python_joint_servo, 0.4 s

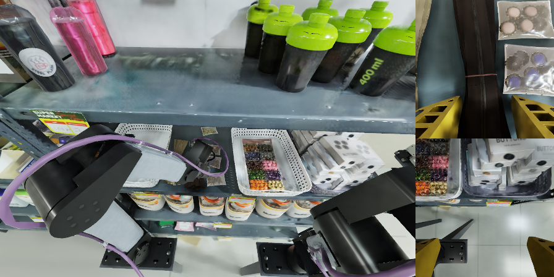R joints -79 68 73 -89 -27 -79, 110 -395 222, 46 0 -89, 2 -100 1, 93. L joints -35 92 34 1 -17 -25, 302 80 9, 60 -5 -80, -8 -100 0, 51. Camera -57 27 584, 67 2 -74, 4 -100 0
right.servo_j([-1.374, 1.190, 1.269, -1.549, -0.472, -1.373])
right.gripper.move(0.093)
left.servo_j([-0.610, 1.599, 0.585, 0.018, -0.303, -0.432])
left.gripper.move(0.051)

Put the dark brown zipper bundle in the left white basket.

left.servo_j([-0.611, 1.419, 0.540, -0.020, -0.308, -0.444])
left.gripper.move(0.010)
